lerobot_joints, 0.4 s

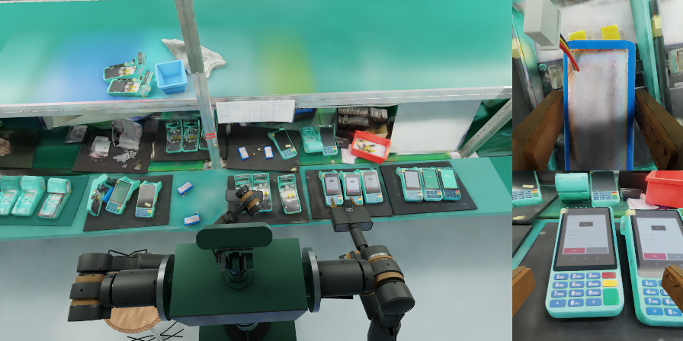R joints 69 -86 69 136 -27 -49 -157, 357 -422 85, 93 1 -36, 1 -100 0, 72. L joints -99 -134 153 -86 32 116 -46, 401 -22 42, 35 -3 -94, -11 -99 0, 36. Camera -166 -34 1179, 53 -3 -85, -5 -100 0
{"right_j1.pos": 68.5, "right_j2.pos": -85.9, "right_j3.pos": 69.2, "right_j4.pos": 136.2, "right_j5.pos": -27.2, "right_j6.pos": -49.0, "right_j7.pos": -157.2, "right_grip.pos": 100, "left_j1.pos": -98.9, "left_j2.pos": -134.1, "left_j3.pos": 152.9, "left_j4.pos": -86.2, "left_j5.pos": 32.0, "left_j6.pos": 116.4, "left_j7.pos": -45.6, "left_grip.pos": 50}

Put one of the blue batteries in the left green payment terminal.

{"right_j1.pos": 68.5, "right_j2.pos": -85.9, "right_j3.pos": 69.2, "right_j4.pos": 136.2, "right_j5.pos": -27.2, "right_j6.pos": -49.0, "right_j7.pos": -157.2, "right_grip.pos": 100, "left_j1.pos": -98.8, "left_j2.pos": -134.0, "left_j3.pos": 152.9, "left_j4.pos": -86.2, "left_j5.pos": 32.0, "left_j6.pos": 116.2, "left_j7.pos": -45.6, "left_grip.pos": 40}
